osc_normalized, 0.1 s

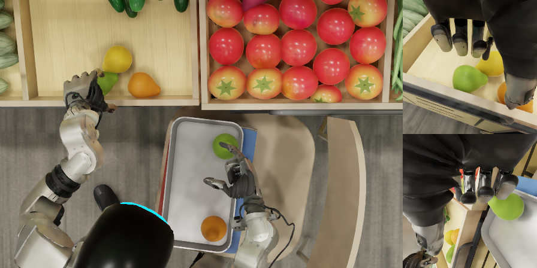R 202 -50 349, -14 97 -19, -89 -4 44, 68, tips -16 -67 142, -15 -155 136, 5 -90 98, 16 -92 90, 31 -98 80. L 243 229 328, -5 -33 -94, 65 70 -28, 68, tips -24 66 139, -23 152 133, -3 95 93, 11 99 86, 25 101 78. Camera 359 -71 1457, -10 7 -99, 39 -92 -10

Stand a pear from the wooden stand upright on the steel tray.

[0.002, 0.007, 0.003, 0.002, -0.007, -0.001, -0.84, 0.000, 0.000, 0.000, 0.000, 0.000, 0.000, 0.000, 0.000, 0.000, 0.000, 0.000, 0.000, 0.000, 0.000, 0.000, 0.003, 0.026, -0.002, -0.008, 0.011, 0.035, -0.96, 0.000, 0.000, 0.000, 0.000, 0.000, 0.000, 0.000, 0.000, 0.000, 0.000, 0.000, 0.000, 0.000, 0.000, 0.000]
